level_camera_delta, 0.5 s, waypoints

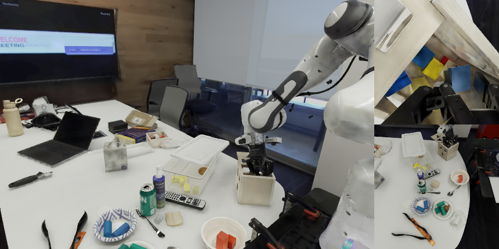R 340 546 843, 20 94 -29, 54 -35 -77, 36. Camera 649, 1 33 94, 100 -2 0

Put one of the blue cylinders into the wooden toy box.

R475422519500498500501
